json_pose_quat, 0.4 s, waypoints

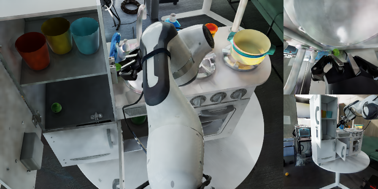R 766 -211 476, 53 57 -63, -75 66 -4, 45. Camera 151 -1 1200, 54 -25 -81, -44 -90 -1
{"arm": {"position": [0.766, -0.211, 0.476], "rotation": [0.401, -0.381, 0.817, 0.162], "gripper": 0.045}}

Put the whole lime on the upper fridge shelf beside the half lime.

{"arm": {"position": [0.782, -0.202, 0.465], "rotation": [0.407, -0.385, 0.813, 0.160], "gripper": 0.044}}
